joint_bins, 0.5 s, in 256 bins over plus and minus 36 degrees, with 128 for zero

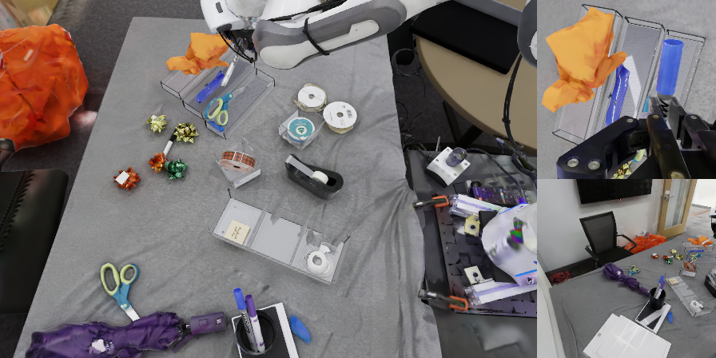R joints -29 35 0 -89 -23 142 -84, 665 -416 234, 17 -37 -91, -91 30 -29, 13. Camera 555 261 852, 3 -45 -89, -100 -6 0

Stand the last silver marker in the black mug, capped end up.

128 127 128 126 127 129 128 0
